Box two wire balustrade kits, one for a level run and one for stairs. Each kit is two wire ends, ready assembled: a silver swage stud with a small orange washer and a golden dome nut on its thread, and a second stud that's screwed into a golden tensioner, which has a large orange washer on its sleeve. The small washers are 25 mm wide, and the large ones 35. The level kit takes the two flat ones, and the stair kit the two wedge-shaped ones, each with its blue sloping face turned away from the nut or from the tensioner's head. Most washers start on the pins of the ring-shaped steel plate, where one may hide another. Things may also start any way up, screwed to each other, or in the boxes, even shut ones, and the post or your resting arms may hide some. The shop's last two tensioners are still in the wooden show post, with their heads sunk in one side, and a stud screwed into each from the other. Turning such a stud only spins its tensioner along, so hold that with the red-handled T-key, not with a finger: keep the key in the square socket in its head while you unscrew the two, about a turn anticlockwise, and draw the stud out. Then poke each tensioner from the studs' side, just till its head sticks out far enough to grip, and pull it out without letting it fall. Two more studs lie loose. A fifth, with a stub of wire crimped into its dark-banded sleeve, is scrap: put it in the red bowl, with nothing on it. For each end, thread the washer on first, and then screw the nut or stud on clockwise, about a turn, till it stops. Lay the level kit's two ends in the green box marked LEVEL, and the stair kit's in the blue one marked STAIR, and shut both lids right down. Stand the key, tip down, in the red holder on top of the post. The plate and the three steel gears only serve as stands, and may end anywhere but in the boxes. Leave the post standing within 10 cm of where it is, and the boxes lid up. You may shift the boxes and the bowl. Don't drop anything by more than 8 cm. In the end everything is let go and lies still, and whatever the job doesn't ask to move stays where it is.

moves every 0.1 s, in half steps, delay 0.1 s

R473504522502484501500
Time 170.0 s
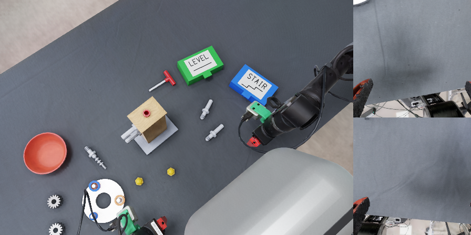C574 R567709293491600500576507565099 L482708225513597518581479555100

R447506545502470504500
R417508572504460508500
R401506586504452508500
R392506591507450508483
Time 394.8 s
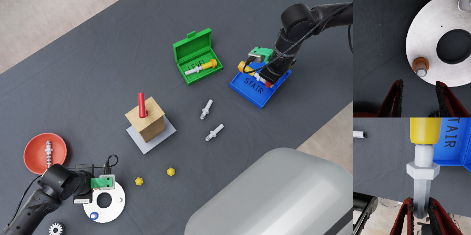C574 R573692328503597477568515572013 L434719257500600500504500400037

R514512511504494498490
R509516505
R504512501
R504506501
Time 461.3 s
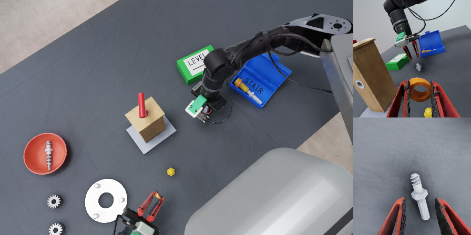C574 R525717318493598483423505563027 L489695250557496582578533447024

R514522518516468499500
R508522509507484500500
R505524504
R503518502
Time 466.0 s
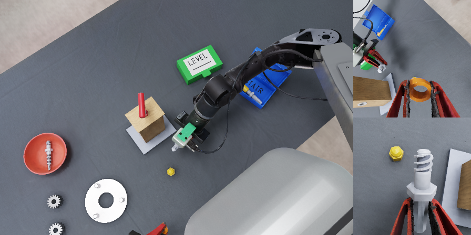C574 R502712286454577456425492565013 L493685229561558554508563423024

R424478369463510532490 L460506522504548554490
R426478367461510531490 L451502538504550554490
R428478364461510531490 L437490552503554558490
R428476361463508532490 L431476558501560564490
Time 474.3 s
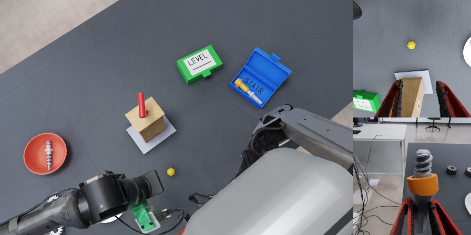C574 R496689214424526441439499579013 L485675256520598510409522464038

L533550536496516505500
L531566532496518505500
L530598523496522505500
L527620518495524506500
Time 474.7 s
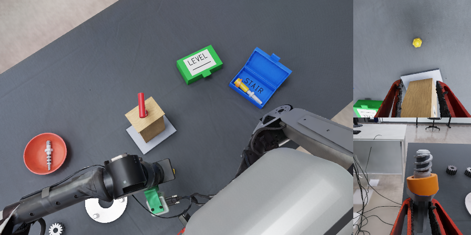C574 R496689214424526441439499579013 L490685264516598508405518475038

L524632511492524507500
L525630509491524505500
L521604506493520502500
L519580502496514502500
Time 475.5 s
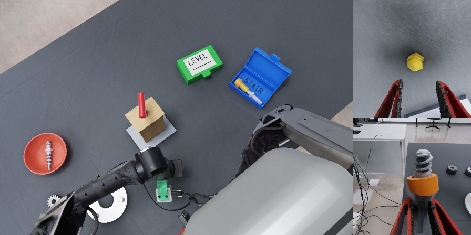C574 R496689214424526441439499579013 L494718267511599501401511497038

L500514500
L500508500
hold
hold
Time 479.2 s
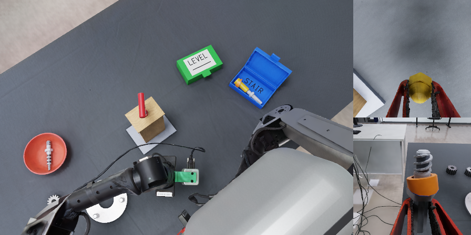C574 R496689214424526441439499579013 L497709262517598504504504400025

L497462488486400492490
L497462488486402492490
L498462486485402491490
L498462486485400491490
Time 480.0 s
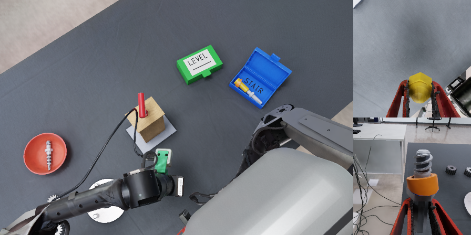C574 R498690215424526441438498579013 L496695256520598509598480501025

R547538551 L497462485483400489490
R523536575 L497462488483402489490
R505536595504502495490 L498462486483402489490
R482538625508504496490 L499462484485402491490
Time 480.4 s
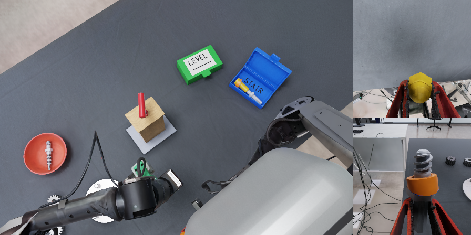C574 R505695223424526440438501579013 L496689253521597511568478570025

R470532641507502498490 L499462484486404489490
R469526632507502498490 L503482490492444494490
R470520618508504499490 L504502495498482499490
R482506569 L505506496
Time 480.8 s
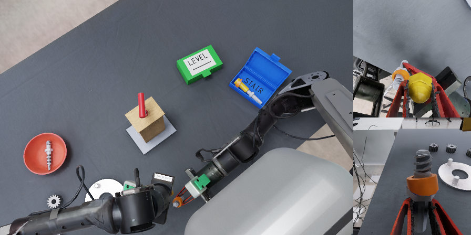C574 R501702245425530441438501579013 L496683250520597513521483596025

R490500530 L505504496
R496494505
R500496500
R500496497
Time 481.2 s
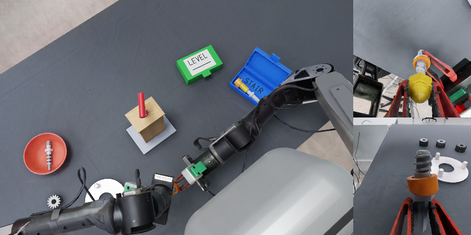C574 R499703252424531443440499580013 L497684250520597513520483597025

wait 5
L506510505497500500490
L513520510493500502490
L514516508
L508506506
L498504503
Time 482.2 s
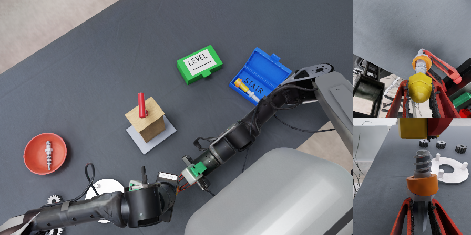C574 R499703252424531443439499580013 L499686250520598510521486597025

L492508504
L493506502
L494504501
L496500502
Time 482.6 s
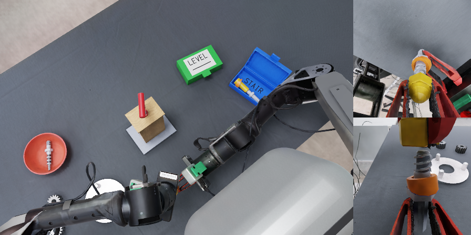C574 R499703252424531443439499580013 L499687251520598510521486597025

L496500502
L496500502
L496500502
hold
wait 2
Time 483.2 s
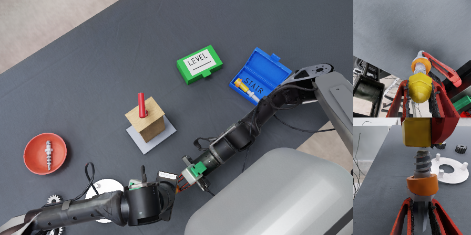C574 R499703252424531443439499580013 L498687251520598510521486597025

hold
L500496500
L499490502
L500492503
L498494503
L499502502
L496508502
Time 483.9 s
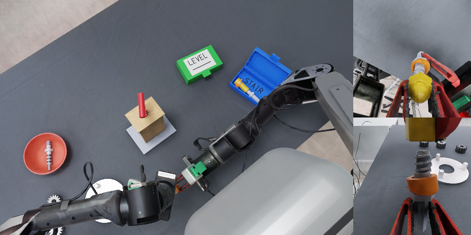C574 R499703252424531443439499580013 L498687251519598510521486597024

L497510500
L498512499
L501510498
L501510498
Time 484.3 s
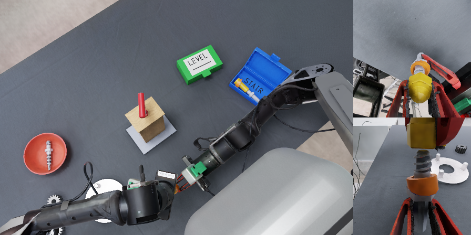C574 R499703252424531443439499580013 L498688251520598510521486597024

L503512500
L506512502
L506508499
L503504500
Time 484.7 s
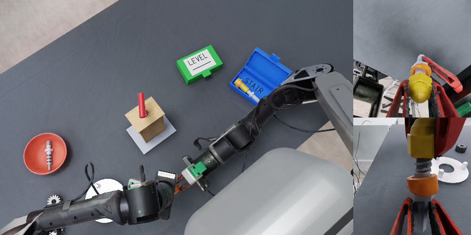C574 R499703252424532443439499580013 L498690251520597511520485597024

hold
hold
L501504498
L501504498
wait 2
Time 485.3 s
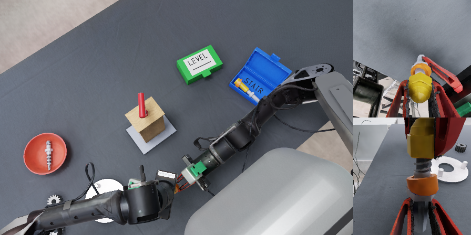C574 R499703252424532443440499580013 L498690252519597511520485597024

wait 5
L501500498503514502490
L504500495506528505490
L504500495513562513490
L501500498521590519490
L500500500523600523490
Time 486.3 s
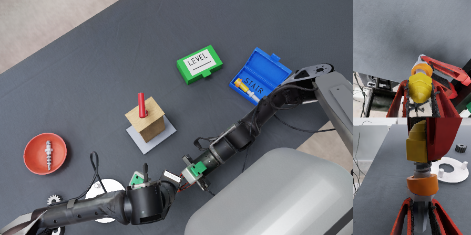C574 R499703252424531443440499580013 L498691251516598512559481578024

L502500501523598520490
L503498500523598520490
L503498500523598520490
L500498500523598520490
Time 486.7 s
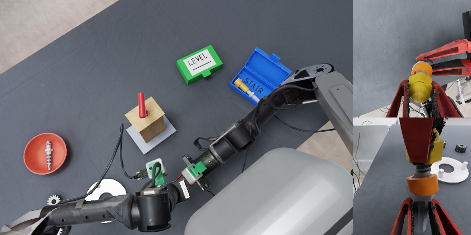C574 R499703252424531443439499580013 L498691251512598517596484523024

L500500500521598519490
L502500501522598517490
L503498502523598515490
L502498501522596517490
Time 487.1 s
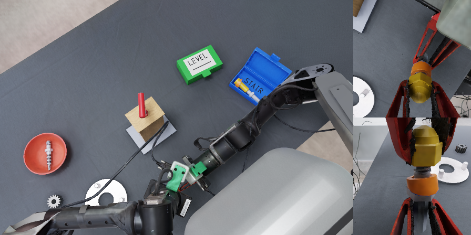C574 R499703252424531443439499580013 L498691252512596523586501450024

L504498501522594517490
L504498501522594517490
L504498501522594514490
L504500501520592513490
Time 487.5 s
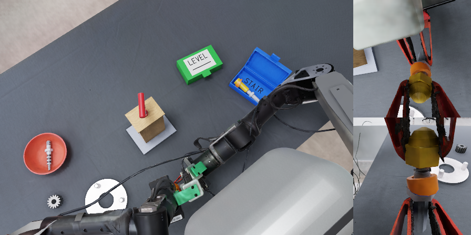C574 R499703252424531443439499580013 L498691252517595528530522407024

L502500501520590513490
L500500500521588516490
L500498500521588516490
L502498501519588517490
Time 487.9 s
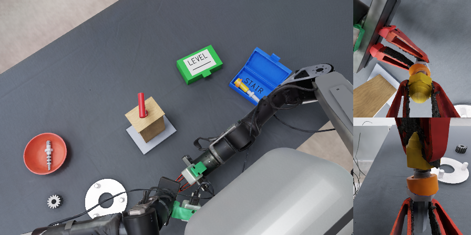C574 R499703252424531443439499579013 L498691252524593528462535415024

L502496501519588517490
L499496502516576515490
L500496500513564510490
L502496501508534503490
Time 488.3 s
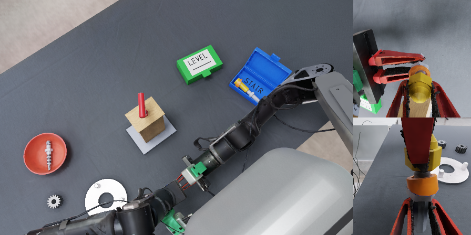C574 R499703252424531443439499579013 L498692252528593524417536458024

L502496501501506498490
L502496501
L502496501
L502496501
L502494501
L502496501
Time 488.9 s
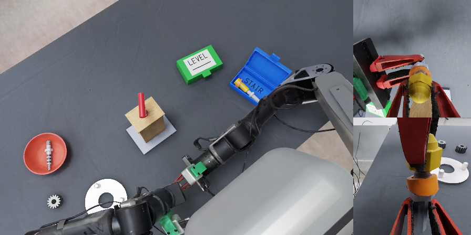C574 R499703252424531443439499579013 L498692252529593523413535466024

hold
hold
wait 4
L500498500500500500525
L500498500500500500525
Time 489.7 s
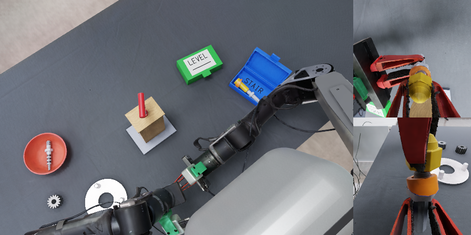C574 R499703252424531442439499579013 L499691252529593523413536466027

L498500499500500503518
R500504503
hold
hold
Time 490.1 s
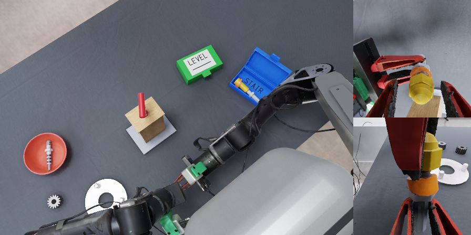C574 R499703252424531442439499579013 L499691252530593523413536465048

hold
L500500500494478498500
L502500497489456494500
L506498499486440492500
L504498501485428491500
L503498502483422492500
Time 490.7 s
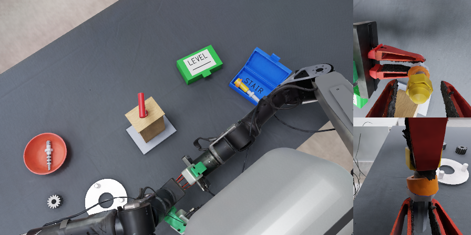C574 R499703252424531442439499579013 L498691252525594524435535432048

L503498500482422491500
L504500501482420491500
L503500502480416490500
L506500502480416490500
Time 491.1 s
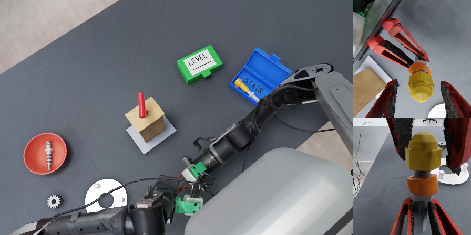C574 R499703252424531442439499579013 L498691252517596523499524403048

L503498502480416490500
L503498502480414490500
L502498501479412491500
L503500502482426491500
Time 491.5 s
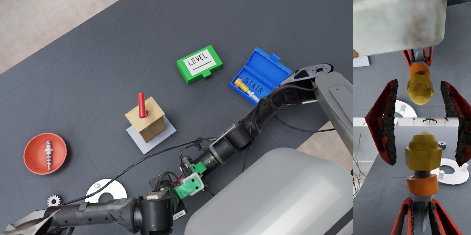C574 R499703252424531442439499579013 L498691252512598518554509416048

L503500502486440492500
L502500501491468495500
L502500501497492500500
hold
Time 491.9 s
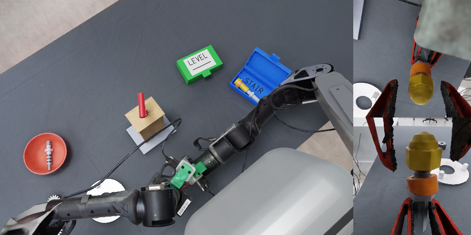C574 R499703252424531442439499579013 L498691252510599513580500440048

hold
hold
hold
L501502496505502484500
L499502492510504467500
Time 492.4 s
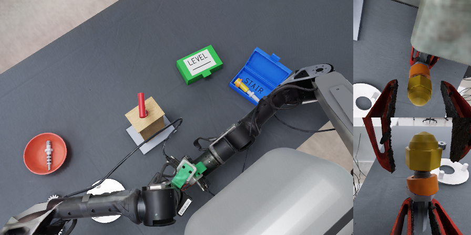C574 R499703252424531442439499579013 L499691252512598514579499439048

L487504490507498478500
L483506492500494493500
L498502496498498499462
L502502497498500499462
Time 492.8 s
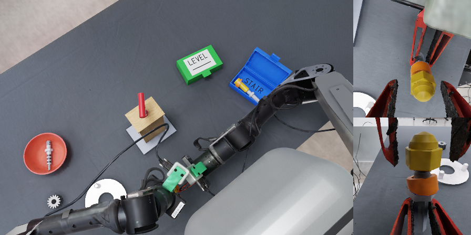C574 R499703252424531442439499579013 L497691252523596518578493438042

L501502498500500500476
L500502500500500500488
L501500498500500500488
L501500498500500500488
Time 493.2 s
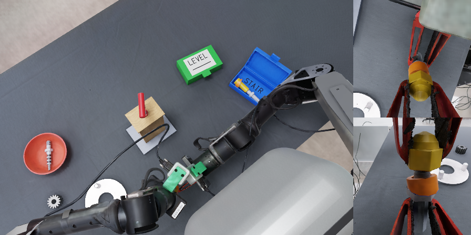C574 R499703252424531442439499579013 L497691251523596517578492438024

L503500500506528505490
L503502500513556510490
L503502500517578513490
L503500500521592516490
L501500498522596517490
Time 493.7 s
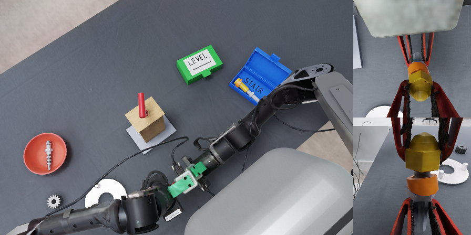C574 R499703252424531442439499579013 L497692252523596517544506410024

L501502498523594515490
L501502498523594515490
L501502496522596517490
L501502496522596517490
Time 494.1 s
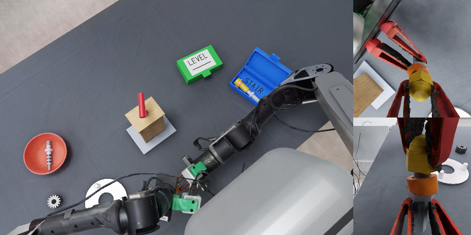C574 R499703252424531442439499579013 L498692252523596518472524407024

L504502495521596516490
L502502494521596516490
L500502493521596516490
L502502494521596516490
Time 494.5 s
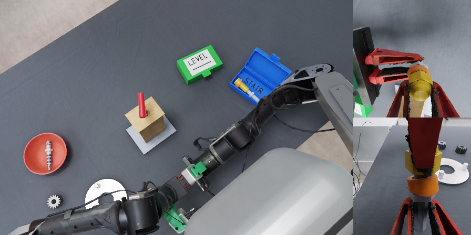C574 R499703252424531442439499579014 L498692253523595519416529454024

L501502496521596519490
L501502496518582516490
L499504494515568514490
L499504494507536508490
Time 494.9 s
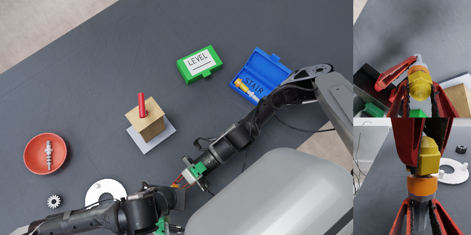C574 R499703252424531442439499579014 L499692253523595519404520518024

L499502494500510503490
L499502494
L499502494
L498502493
L498502493
L499502494
L499502494
L499502494
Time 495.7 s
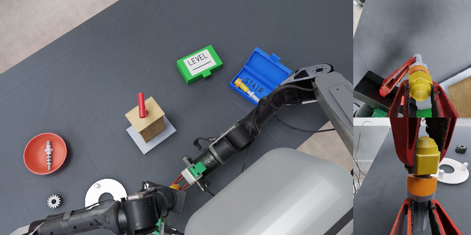C574 R499703252424531442439499579013 L499692252523595519406517528024

L499502494
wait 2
L500502497498500499519
L500502497498500499519
L492458497501498498514
L481412498
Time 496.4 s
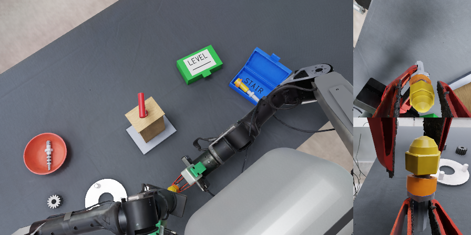C574 R499702252424530442439499579013 L498692249524596514406519529041

L478426506509498502500
L485466513509496502500
L500492510
L503494510
